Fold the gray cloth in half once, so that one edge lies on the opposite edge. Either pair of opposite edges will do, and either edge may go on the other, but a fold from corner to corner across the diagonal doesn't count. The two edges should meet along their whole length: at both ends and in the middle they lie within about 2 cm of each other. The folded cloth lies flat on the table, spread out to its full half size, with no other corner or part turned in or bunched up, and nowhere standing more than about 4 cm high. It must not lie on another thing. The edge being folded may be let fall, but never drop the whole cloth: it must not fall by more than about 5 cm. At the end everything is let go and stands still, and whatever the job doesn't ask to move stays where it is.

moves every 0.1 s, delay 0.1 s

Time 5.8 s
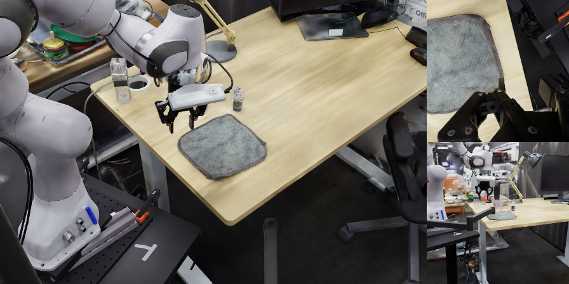C545 R474715471493600498408493461053e407582404

R517541498501482495500
R513539497500483496500
R510534499500486497500
R507529500501489498500
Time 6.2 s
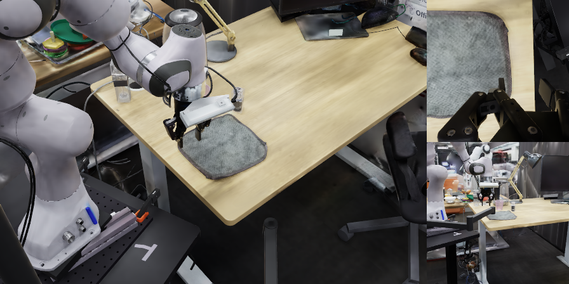C545 R479725470498600499415497448053e413581414

R506524501501491498500
R504517501501494499500
R502515501501496499500
R501513501
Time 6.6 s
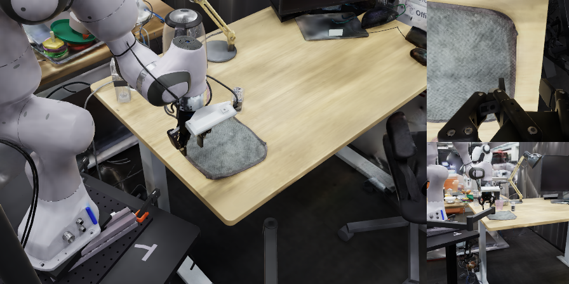C545 R480732469500600499421499439053e417581423

R501512501
R501512500
R501513500
R501513500
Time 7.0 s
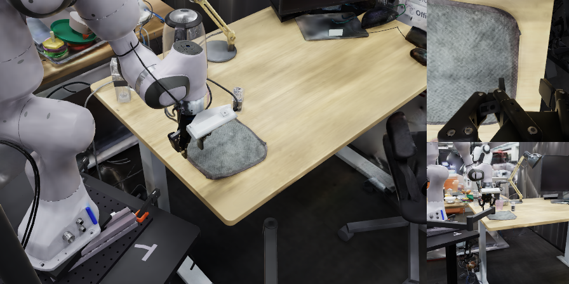C545 R481735470499600500422500438053e418582429

R501510499
R501507499
R502504500
R501502501
